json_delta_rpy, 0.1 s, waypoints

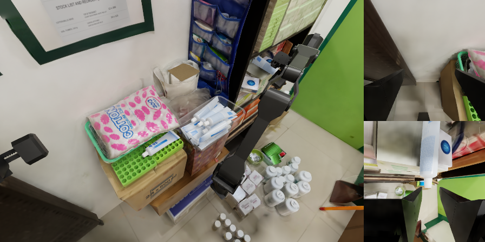R 178 -810 140, 39 -54 -74, -2 -81 58, 29. L 351 227 264, 74 -1 -67, -1 -100 2, 86. Camera -65 10 663, 48 -38 -79, -63 -78 0

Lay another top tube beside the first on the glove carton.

{"right": {"position": {"x": -9.1, "y": 5.4, "z": 11.2}, "rotation": {"roll": -0.1, "pitch": 0.1, "yaw": -0.4}, "grip": 0.35}, "left": {"position": {"x": -0.1, "y": -0.2, "z": 0.6}, "rotation": {"roll": -0.1, "pitch": -0.1, "yaw": 0.0}}}
